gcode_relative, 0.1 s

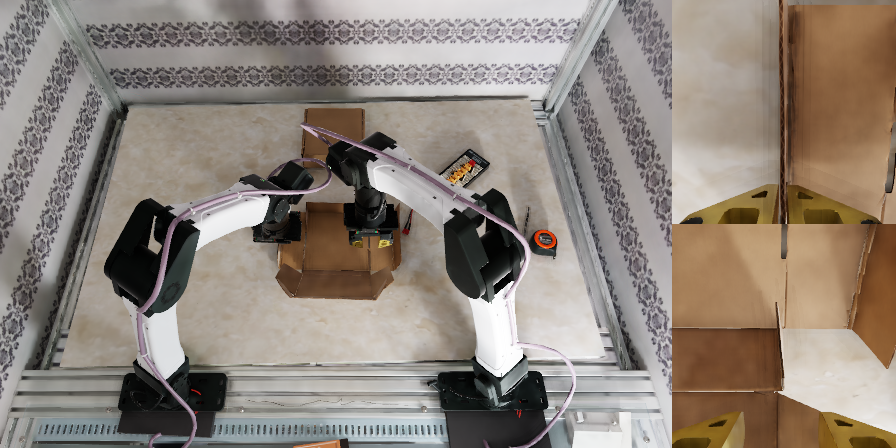R 273 -79 107, -14 -4 -99, 0 -100 4, 29. L 328 117 41, 25 5 -97, -2 -100 -6, 1. Camera -179 -23 966, 50 1 -87, 0 -100 -2

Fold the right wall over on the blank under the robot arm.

T1 G91 G1 X0.0 Y0.0 Z0.0 A0.0 B0.0 C0.0 S30.1
T2 G91 G1 X0.0 Y0.0 Z0.0 A0.0 B0.0 C0.0 S0.0
